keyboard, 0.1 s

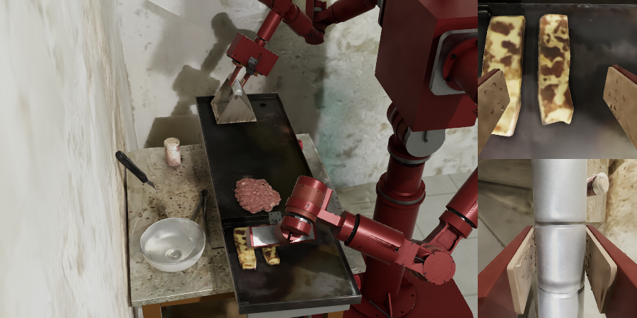R -10 946 1592, -50 78 -36, -79 -59 -16, 27. L 79 997 978, -10 77 63, 99 0 16, 60. Camera 1143, 0 61 79, 100 0 0

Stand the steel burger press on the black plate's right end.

R> d1 f7 x27 L> x1
